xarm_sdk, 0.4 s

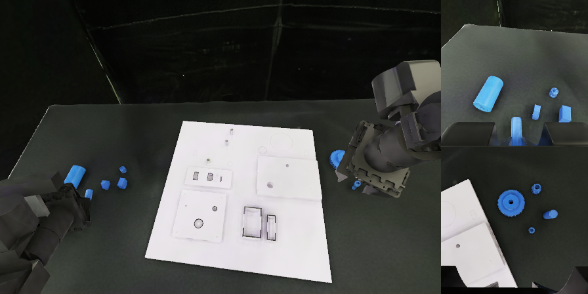R 352 -277 120, 32 -21 -92, -59 -80 -2, 45. L 396 299 33, 87 10 -49, 10 -99 -1, 11. Camera 182 -21 533, 57 -1 -82, -7 -100 -4
right.set_servo_cartesian([351.7, -277.2, 119.7, -178.5, -22.4, -37.0])
right.set_gripper_position(515)
left.set_servo_cartesian([395.7, 299.4, 33.5, -178.5, -60.5, 4.6])
left.set_gripper_position(130)

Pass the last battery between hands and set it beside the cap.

right.set_servo_cartesian([346.7, -292.7, 125.9, -179.8, -24.8, -36.3])
right.set_gripper_position(511)
left.set_servo_cartesian([402.5, 306.6, 29.4, -180.1, -62.9, 7.5])
left.set_gripper_position(0)
